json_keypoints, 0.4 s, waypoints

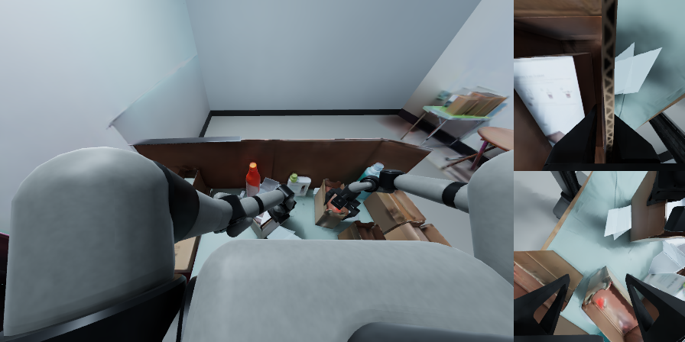R 386 -295 271, -23 29 -93, 81 59 -1, 89. L 403 -44 140, 1 2 -100, -80 -60 -2, 12. Base. Camera 64 59 863, 69 0 -72, 1 -100 1
{"right": {"points": [413.6, -330.3, 382.1, 342.4, -327.6, 271.2, 430.5, -263.2, 269.8]}, "left": {"points": [402.1, -46.6, 259.5, 390.1, -53.8, 139.3, 415.4, -34.9, 139.8]}, "base": [0.0, 0.0, 0.000]}

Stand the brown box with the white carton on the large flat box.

{"right": {"points": [413.5, -329.6, 382.3, 341.8, -327.5, 271.5, 430.9, -263.7, 269.3]}, "left": {"points": [401.1, -47.9, 259.2, 393.7, -51.6, 139.0, 409.7, -39.6, 139.3]}}
